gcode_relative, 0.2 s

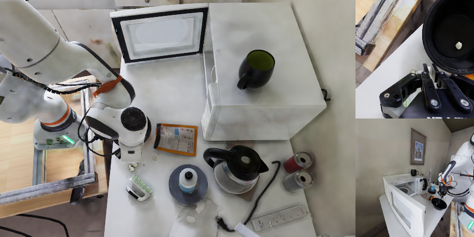R 239 -166 80, -20 14 -97, 81 57 -9, 13. Camera 357 -515 960, 11 45 -89, 97 -24 0

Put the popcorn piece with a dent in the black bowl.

G91 G1 X6.8 Y25.4 Z1.7 A-1.7 B1.7 C-4.8 S13.3
